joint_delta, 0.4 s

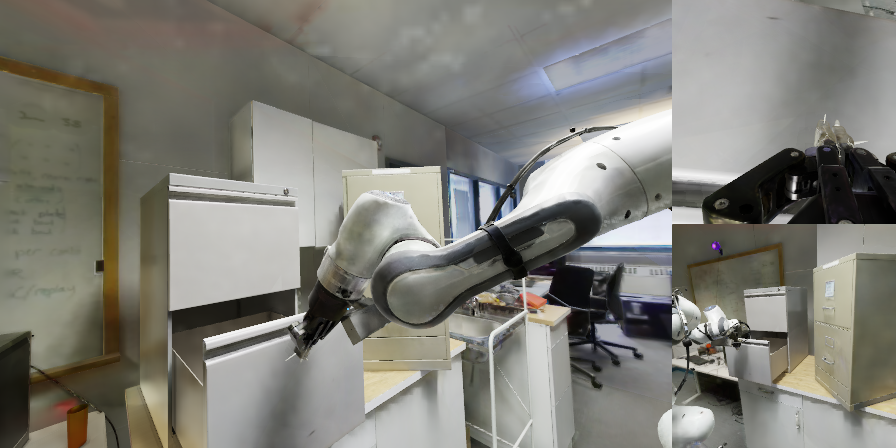R joints 28 -19 2 -134 -15 148 23, 513 269 462, 56 16 -81, -28 96 0, 0. Camera 38 527 682, 80 -60 5, -59 -80 -4

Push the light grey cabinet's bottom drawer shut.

R499544489542505503484500
